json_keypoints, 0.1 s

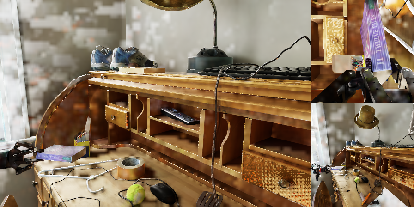R 609 227 73, 89 -45 -6, -6 0 -100, 30. Camera 236 -655 453, 78 59 -18, 61 -80 1
{"arm": {"points": [501.4, 280.9, 79.9, 610.2, 227.2, 98.0, 606.9, 227.4, 47.6]}}

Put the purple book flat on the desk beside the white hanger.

{"arm": {"points": [490.4, 310.1, 73.3, 602.9, 267.9, 81.0, 602.1, 266.9, 61.1]}}
